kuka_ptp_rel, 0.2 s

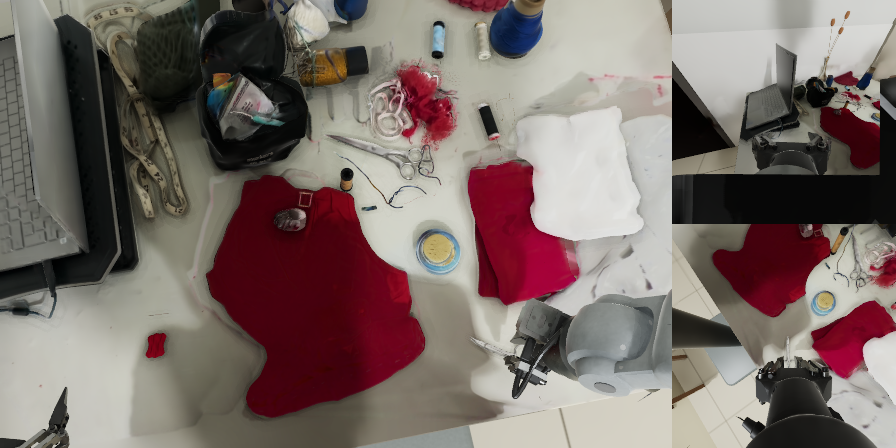R joints 60 29 -150 128 76 -22 12, 242 -274 41, 10 14 -98, 83 -55 1, 27. L joints 117 -69 -73 -137 -23 34 32, 292 337 208, 78 -20 -59, -26 -97 -1, 89. Camera 159 -9 1215, 25 -5 -97, -18 -98 0

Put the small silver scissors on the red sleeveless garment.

R: PTP_REL {A1 -2.01, A2 0.21, A3 1.39, A4 -0.62, A5 0.11, A6 0.31, A7 0.48}
R: GRIP(26.3)
